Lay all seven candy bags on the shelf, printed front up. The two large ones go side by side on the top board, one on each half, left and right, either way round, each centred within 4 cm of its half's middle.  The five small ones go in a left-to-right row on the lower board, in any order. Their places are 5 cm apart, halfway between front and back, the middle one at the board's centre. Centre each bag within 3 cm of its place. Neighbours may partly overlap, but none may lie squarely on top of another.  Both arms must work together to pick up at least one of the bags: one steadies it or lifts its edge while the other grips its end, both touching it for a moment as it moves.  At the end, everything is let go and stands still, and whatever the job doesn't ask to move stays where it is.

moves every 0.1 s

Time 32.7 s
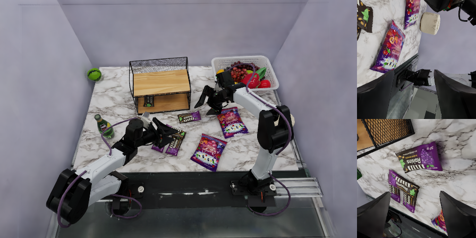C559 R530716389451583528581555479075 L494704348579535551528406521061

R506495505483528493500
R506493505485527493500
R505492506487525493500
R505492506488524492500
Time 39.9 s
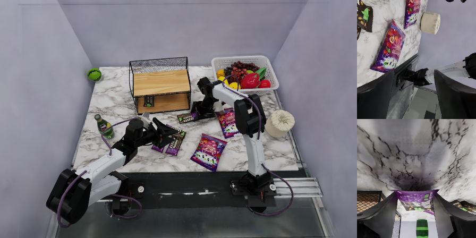C559 R522738391480598496520501402051 L494704348579535551528406521061

R499488500
R499492500
R499493501
R498493502
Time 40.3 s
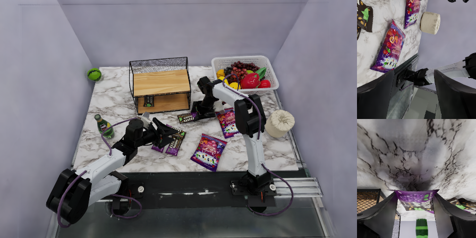C559 R522737390480598495520499402051 L494704348579535551528406521061

R498493502
R498494502
R498496501
R499497500
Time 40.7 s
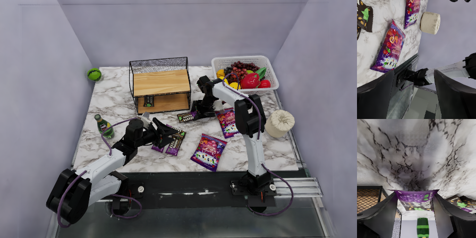C559 R521736391480598495519499402051 L494704348579535551528406521061

R500498501
hold
R501498501
R501498501
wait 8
R500490497
R500481493
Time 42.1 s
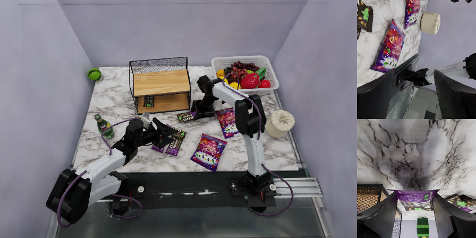C559 R521735390480598496519500402051 L494704348579535551528406521061

R500471484499498502500
R500466475498495504500
R497469461495487510500
R496477447491480515500
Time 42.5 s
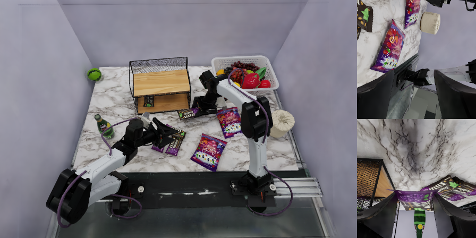C559 R522722387476597499523504403051 L494704348579535551528406521061

R495489438487475518500
R494495437486473519500
R494496445487475518500
R494495451489478517500
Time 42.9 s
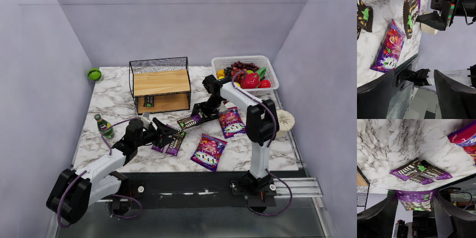C559 R521718372465592484543501410051 L494704348579535551528406521061

R495495462491483515500
R496497468492487512500
R497500476493491509500
R498503482494494506500
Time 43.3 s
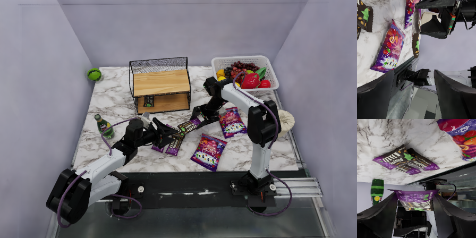C559 R520716366459588477553502415051 L494704348579535551528406521061

R499505485494496505500
R499505487494497504500
R499505488494498503500
R499505489494498503500
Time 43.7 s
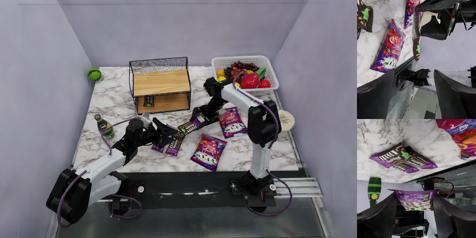C559 R520716365458587475554502416051 L494704348579535551528406521061

R499505490495498502500
R499504493496499502500
R500503497
R500503499
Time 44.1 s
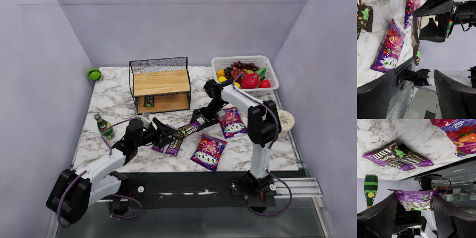C559 R520716362456585472556501417051 L494704348579535551528406521061

R500503501
R501503501
R501503501
R501503501
R501503501
R501503501
R501503501
R501503501
R500503501
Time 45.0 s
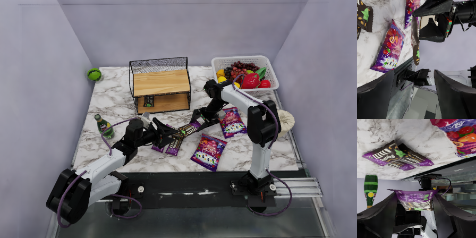C559 R520716362456585471555501417051 L494704348579535551528406521061

R500502500
hold
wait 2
L509503504500499501500
L518506508500497501500
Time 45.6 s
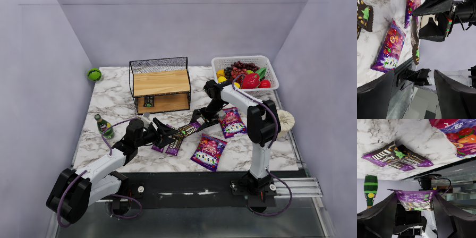C559 R520717362456585471555500417051 L495705347579536550529407522061

L526507513500495501500
L529503521502492500500
L524493525504491498500
L521481528507491495500
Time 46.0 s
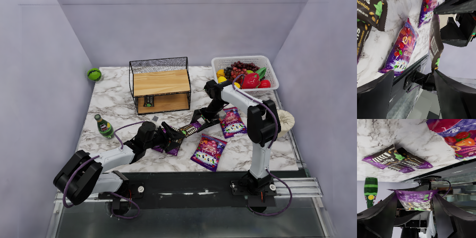C559 R521717363458586472555499416051 L502714347576544547535410526061

R497497500 L514475526507492494486
R495496499 L509477521506493494486
R496497499 L506479517505494495460
R496497499 L504483514503495496460
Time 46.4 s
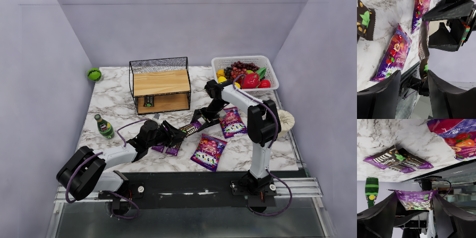C559 R521717363457586472555500416051 L505712350576540551532408524029

R497497500 L504485512503496496460
R498497500 L502490511501496498483
R498497499 L502491509501497498492
R498497499 L502492508501497499494
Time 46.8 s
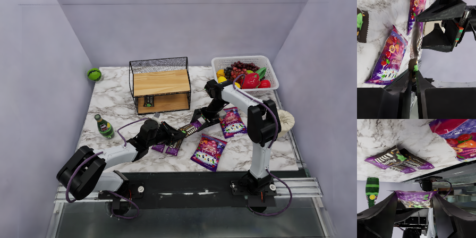C559 R521717364457586473555501416051 L505710351576538552530408524006

R498497498 L501493507502497499494
R498497498 L500494507502498499494
R498497498 L500494507502498499494
R498497498 L500494506502498499494
R498497497 L501494506
R498496498499500501528 L501494506
